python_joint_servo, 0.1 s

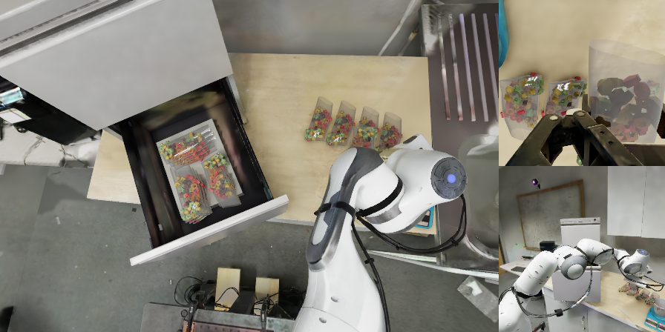R joints -49 41 14 -77 12 128 -37, 654 -433 160, 35 14 -93, 11 98 19, 60. Camera 438 -208 952, 24 12 -96, 3 -99 -11
arm.servo_j([-0.847, 0.719, 0.246, -1.343, 0.209, 2.231, -0.652])
arm.gripper.move(0.060)

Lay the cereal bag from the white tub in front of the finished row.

arm.servo_j([-0.863, 0.724, 0.277, -1.409, 0.317, 2.211, -0.552])
arm.gripper.move(0.059)
